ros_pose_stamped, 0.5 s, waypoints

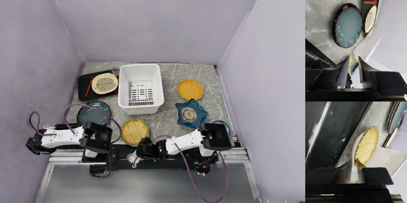R 76 50 50, 37 54 -76, 56 52 64, 16. L 134 398 164, 78 -8 -62, 62 -5 79, 32. Camera -174 17 959, 51 -3 -86, -1 -100 3
right_pose: {position: {x: 0.0757, y: 0.0495, z: 0.0505}, orientation: {x: 0.351, y: 0.870, z: 0.339, w: 0.076}}
right_gripper: {position: 0.0158}
left_pose: {position: {x: 0.1336, y: 0.3979, z: 0.1641}, orientation: {x: 0.664, y: 0.607, z: 0.292, w: 0.326}}
left_gripper: {position: 0.0318}

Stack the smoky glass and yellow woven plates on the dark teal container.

right_pose: {position: {x: 0.0833, y: 0.0530, z: 0.0755}, orientation: {x: 0.360, y: 0.851, z: 0.373, w: 0.089}}
right_gripper: {position: 0.0000}
left_pose: {position: {x: 0.1336, y: 0.3979, z: 0.1640}, orientation: {x: 0.663, y: 0.607, z: 0.292, w: 0.326}}
left_gripper: {position: 0.0308}
